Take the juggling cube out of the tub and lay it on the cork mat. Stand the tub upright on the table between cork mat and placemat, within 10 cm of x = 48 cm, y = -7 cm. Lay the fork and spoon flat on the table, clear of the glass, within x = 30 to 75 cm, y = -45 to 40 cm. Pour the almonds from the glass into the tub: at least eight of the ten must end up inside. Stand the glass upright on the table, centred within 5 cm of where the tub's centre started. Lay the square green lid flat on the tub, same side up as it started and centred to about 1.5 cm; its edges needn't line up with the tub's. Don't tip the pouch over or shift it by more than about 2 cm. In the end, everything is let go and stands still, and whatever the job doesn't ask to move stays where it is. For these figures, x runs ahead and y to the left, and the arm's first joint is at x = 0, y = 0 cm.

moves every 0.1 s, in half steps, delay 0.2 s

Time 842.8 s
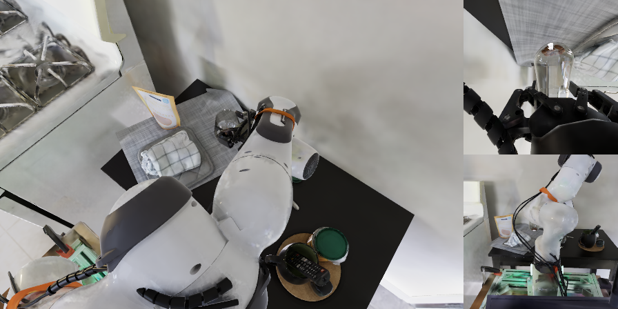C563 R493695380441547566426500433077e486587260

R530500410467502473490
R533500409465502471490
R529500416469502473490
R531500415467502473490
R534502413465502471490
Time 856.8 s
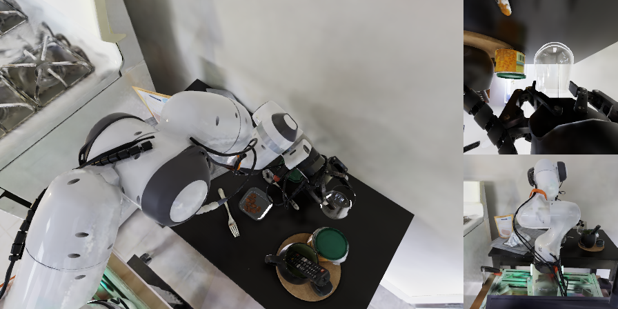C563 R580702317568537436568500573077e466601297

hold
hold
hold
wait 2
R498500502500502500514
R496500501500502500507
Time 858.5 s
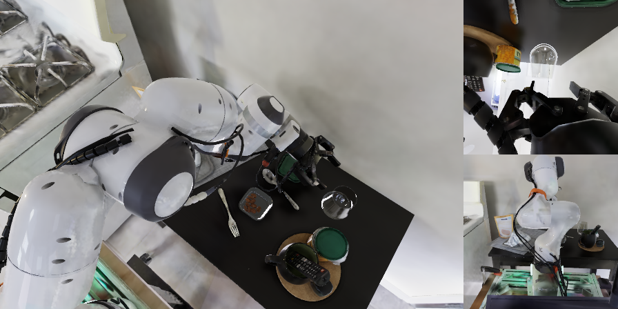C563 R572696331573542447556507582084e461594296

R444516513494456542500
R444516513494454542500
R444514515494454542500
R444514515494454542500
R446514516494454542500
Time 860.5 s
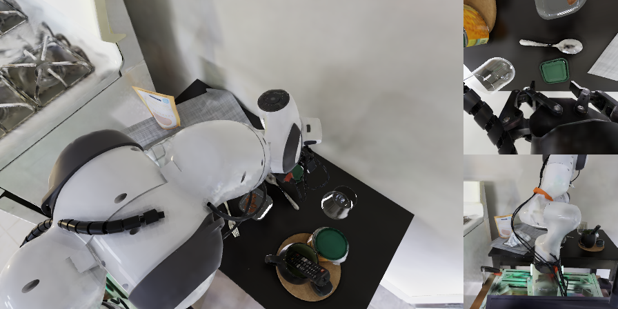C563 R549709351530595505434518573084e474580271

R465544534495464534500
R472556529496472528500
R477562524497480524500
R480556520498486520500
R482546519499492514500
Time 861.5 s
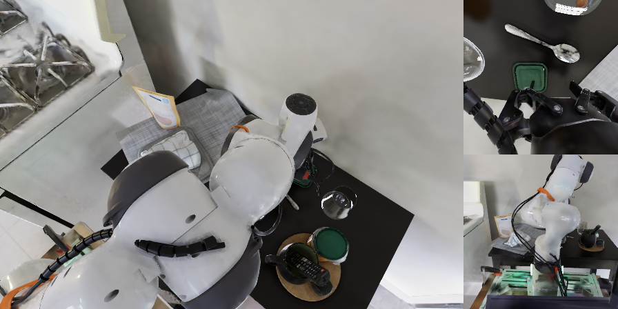C563 R544722357507600506414503551084e485592270

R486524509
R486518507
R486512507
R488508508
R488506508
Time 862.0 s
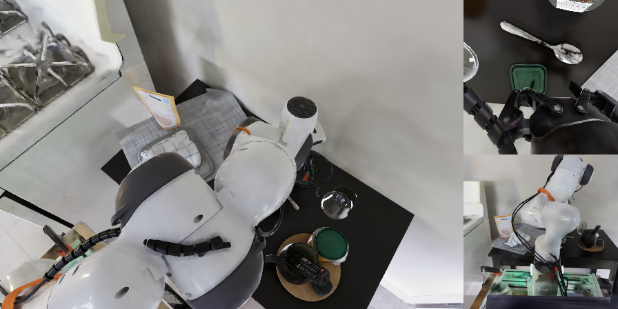C563 R544725357506600506414502550084e486595271

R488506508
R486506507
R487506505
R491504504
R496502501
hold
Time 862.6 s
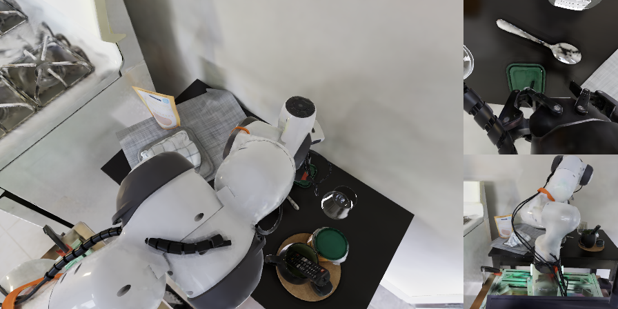C563 R543726358505600506413502550084e486595272

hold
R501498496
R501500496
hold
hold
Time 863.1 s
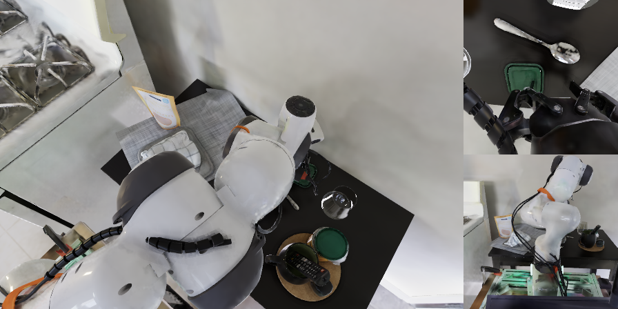C563 R542726358504600506413501550084e486595272

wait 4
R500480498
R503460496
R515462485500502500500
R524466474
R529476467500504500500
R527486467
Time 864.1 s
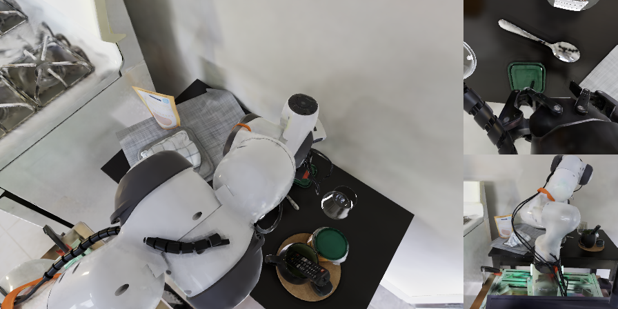C563 R544723358504600506414501550084e486595271

R517498475
R509506485
R502510492
R498516498
R500520498
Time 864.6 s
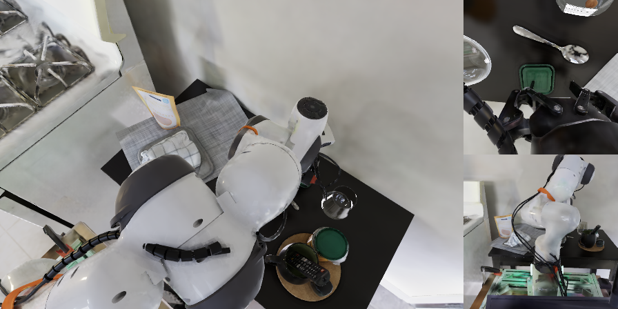C563 R548722354505600505414501552084e487594270

R502522500
R504518503
R505512505
R507506505
R507504505
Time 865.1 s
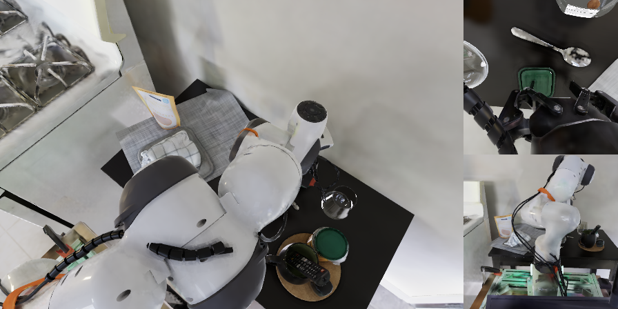C563 R547725353503600504415501552084e487595270

R507502505
R507502505
R505502505
R504502503
hold
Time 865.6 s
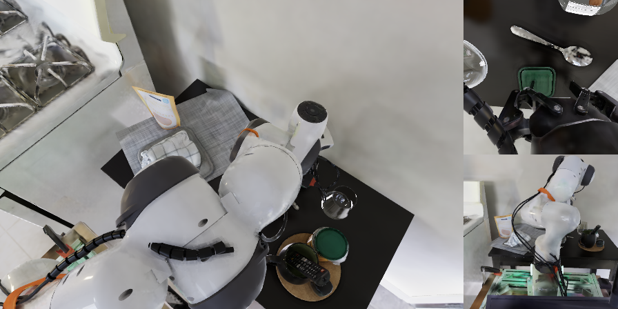C563 R548725353504600505415501552084e487596270

hold
hold
R500500500500502500460
R500500500500502500460
R500500500500502500460
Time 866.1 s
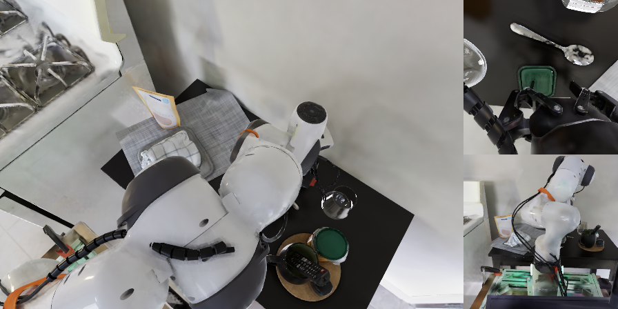C563 R548726354504600506414501551082e488596270

R500500500500502500460
R498500500500502500460
R493504496498502502460
R489508496497502504460
R487510493497502504467
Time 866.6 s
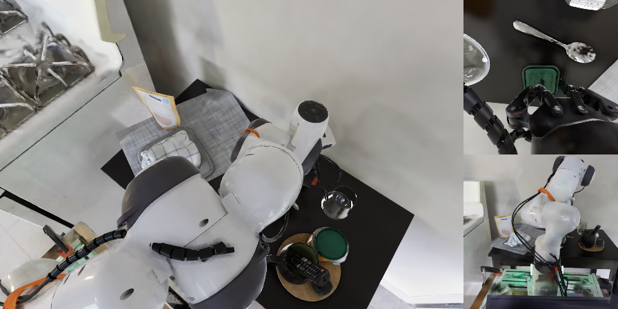C563 R550724354505600506414501552037e488596270

R490512490497502504477
R493512486497502504485
R493512486497502504485
R493512486497502504485
R493512486
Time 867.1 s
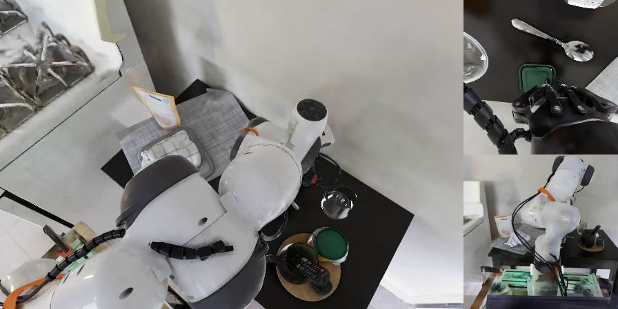C563 R549724355506600506414502551014e487595270

R492512488
R492512488
R492512488
R492512488
R492512488
R492512488
R492512488
R492512488
R492512488
R492512488
R492512488
R489488484
R486462481
R472424468
R458388457497504504490
R434388444497506504490
R416406432497506504490
R401432423497506504490
R396456420497508504490
R395466422500508502490
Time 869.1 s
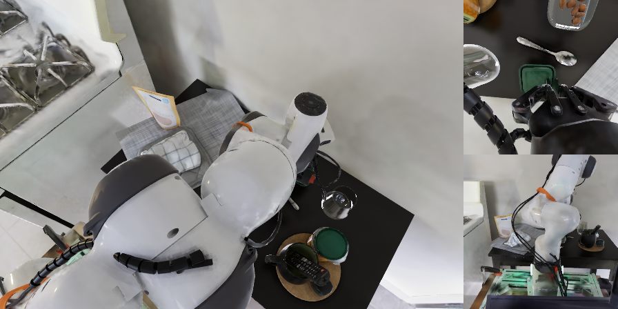C563 R545713351505600506415501553014e483586266

R397470424500510500490
R398470427502510498490
R400470427502510498490
R406468430500510498490
R430470443500508498490
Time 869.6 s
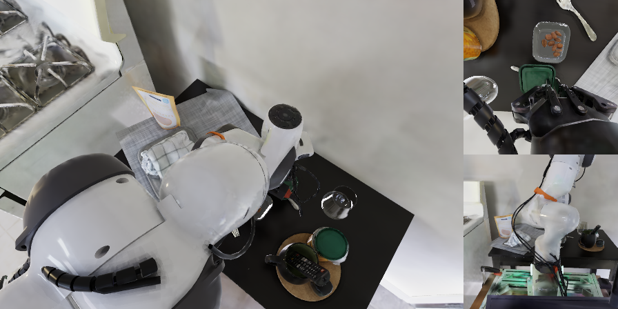C563 R527711339503600505417500556014e473574260

R440478451501506496490
R449486459503506496490
R452494464502506498490
R458496467502506498490
R468492475
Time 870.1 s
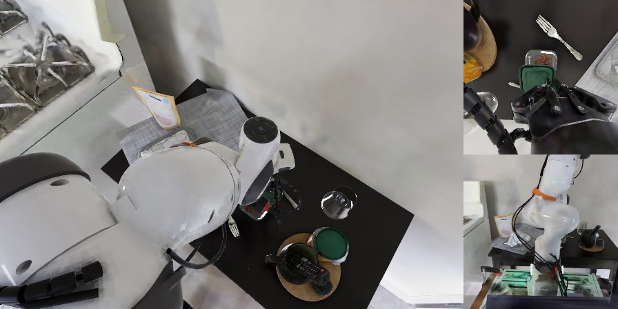C563 R516711330504600504419501558014e465567257

R479494482
R488494487
R494498491
R498502491
R499506494
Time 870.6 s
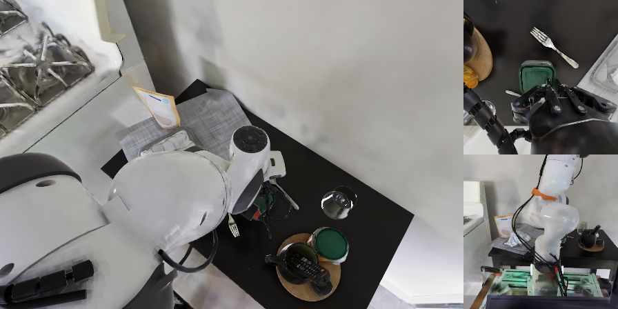C563 R511713327503600505420500559014e463566257

R501506496
R500504500
hold
hold
R500496502
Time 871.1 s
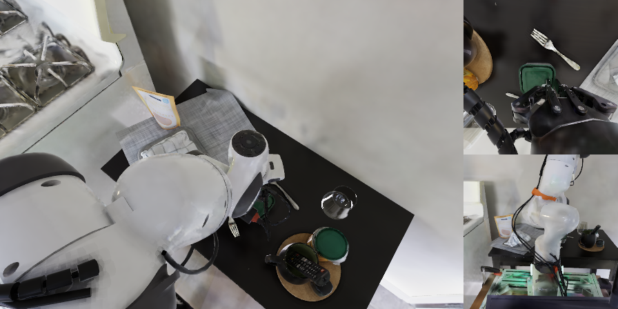C563 R511715326504600505420500560014e464566257

R500496502
R500496500
R500496498
R501496496
R501496496
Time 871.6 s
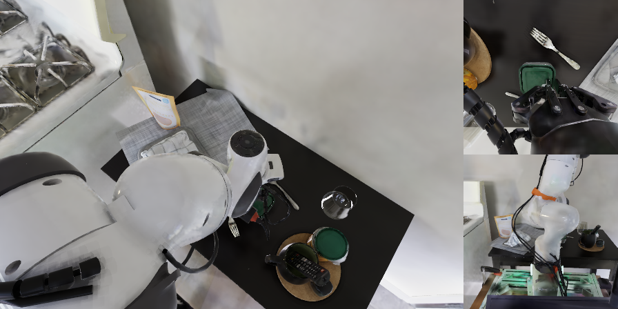C563 R511715327504600505420500560014e464567257

R501496496
R500496498
R500496498
R500496498
hold
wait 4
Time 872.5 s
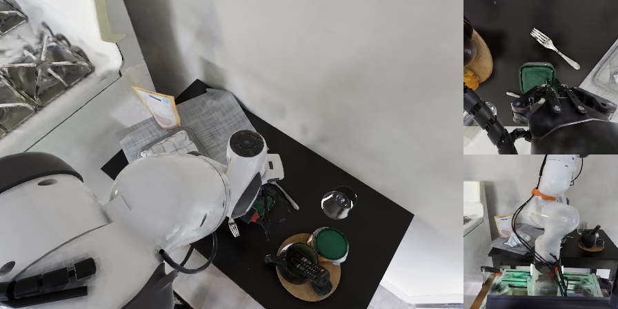C563 R511714326505600505420501560014e463566257

R500500500500500500517
R500498500500500500517
R500498500500500500517
R500498500500500500509
R498476500
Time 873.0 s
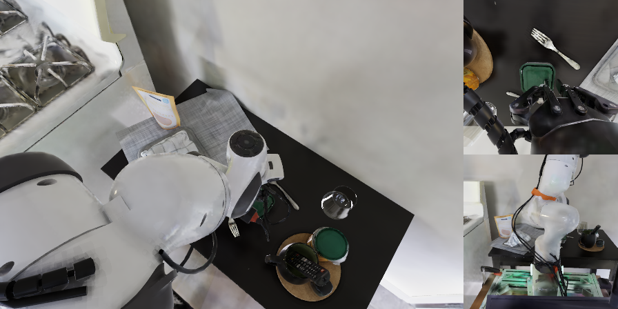C563 R511714326505600505420501560027e463566257

R498454500
R496422499
R495398495
R494396491
R492402488495496503500
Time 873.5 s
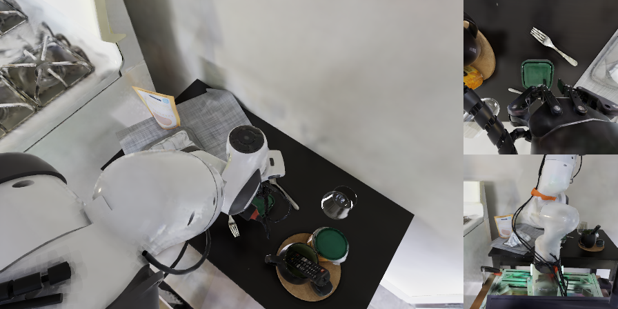C563 R512708328506600507421501561032e459564256

R491436486495496503500
R490466488497496504500
R490490490499496504500
R491502494499496506500
R493504496499496506500
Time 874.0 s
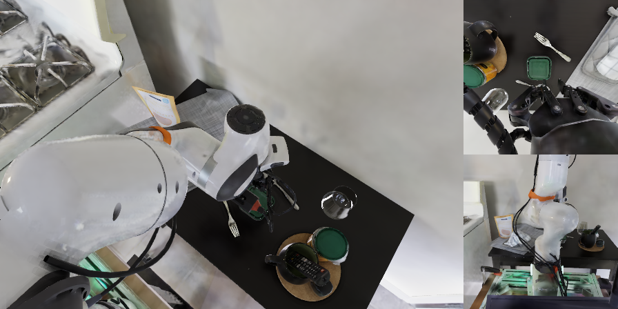C563 R512694327508600505421503562032e447558253

R494502499501496506500
R496500501501496506500
hold
hold
R501498504
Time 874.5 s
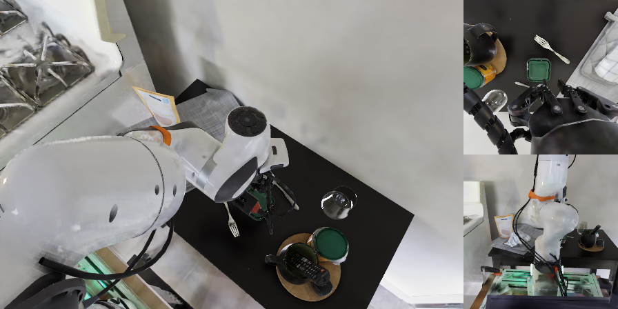C563 R511694326505600505420501561032e446558252

R501498506
R503498505
R501500504
hold
hold
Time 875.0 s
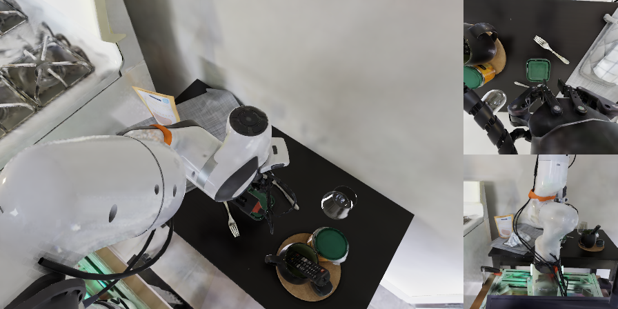C563 R511694326505600505420501560032e446558252

hold
hold
hold
hold
hold
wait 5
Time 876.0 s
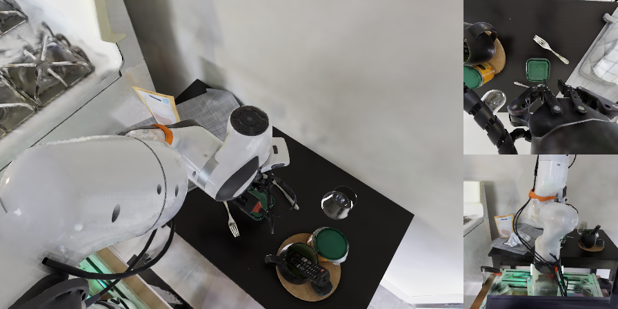C563 R511694327504600505420500560032e447558252

hold
hold
hold
hold
hold
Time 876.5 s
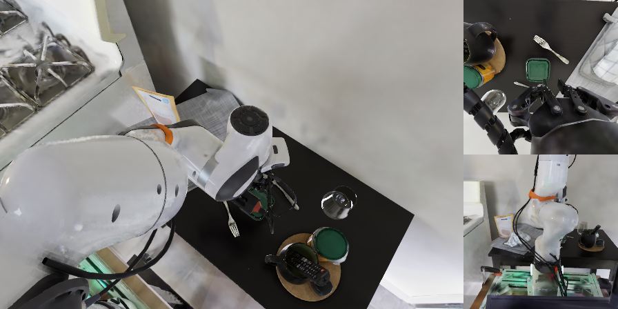C563 R511694327504600505420500560032e447558252

done
